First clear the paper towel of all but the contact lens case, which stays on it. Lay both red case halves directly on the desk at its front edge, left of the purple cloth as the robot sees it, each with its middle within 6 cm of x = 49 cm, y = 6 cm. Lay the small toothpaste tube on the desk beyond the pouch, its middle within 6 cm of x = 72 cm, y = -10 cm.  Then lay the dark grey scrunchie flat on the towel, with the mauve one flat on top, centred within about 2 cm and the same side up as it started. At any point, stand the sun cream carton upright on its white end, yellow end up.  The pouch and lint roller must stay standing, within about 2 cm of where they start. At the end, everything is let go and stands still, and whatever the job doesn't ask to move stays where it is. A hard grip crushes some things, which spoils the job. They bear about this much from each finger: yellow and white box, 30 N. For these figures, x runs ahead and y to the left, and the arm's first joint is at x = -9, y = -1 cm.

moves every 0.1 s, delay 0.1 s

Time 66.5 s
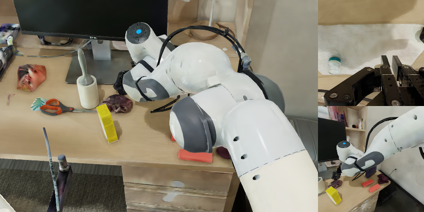C545 R493713509511586550405494531017e530621373

R480465486500524529540
R471471482499529535540
R467481481497530538540
R465489482496531538533
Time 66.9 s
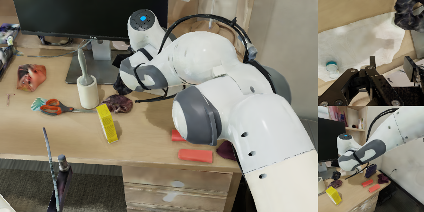C545 R487704508500587550418472549051e531615372

R468494484495528534524
R471497486495525530516
R476497488496520524507
R480497490497516520500
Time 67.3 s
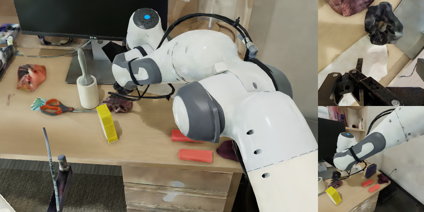C545 R476702505485586548445452569080e531613372

R486498492498512514500
R491498494498509510500
R496498495499507507500
R498498496499505506500
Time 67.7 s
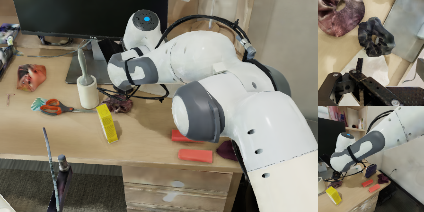C545 R472702504480586548457449574080e530613371

R500498497500504505500
R500498497500503504500
R500498497500503504500
R500499497500503504500
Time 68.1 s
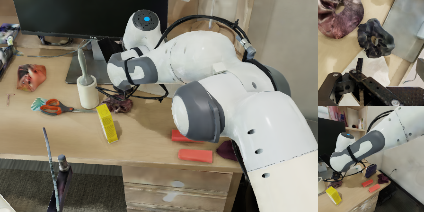C545 R471702504480585548459448575080e530613371

R501499497500503503500
R502499496
R502498497
R502497498
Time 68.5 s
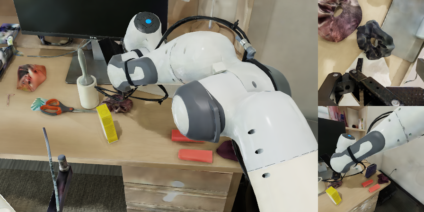C545 R471702503478585549463447576080e530612371

R502498499
hold
hold
hold
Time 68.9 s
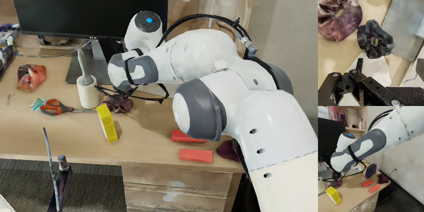C545 R471701503478585548463447576080e531611371

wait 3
R495506507501497501500
R491511512503495502500
R486519518505491503500
R483525524507489505500
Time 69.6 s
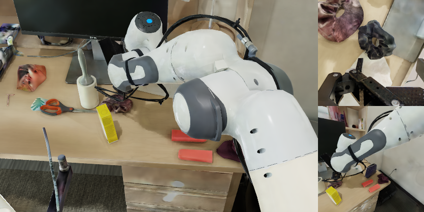C545 R471702503477585548462447576080e531612371

R484527526507489505500
R488526525507491505500
R491521522507493504500
R493516519506495504500
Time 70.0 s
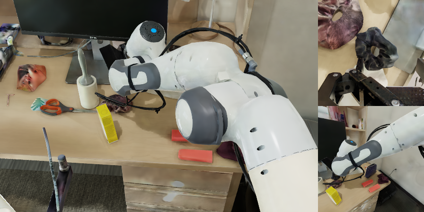C545 R467709506470582549457443570080e532621374

R494511516505496503500
R495508513504497502500
R496506512503498502500
R496505510503498501500
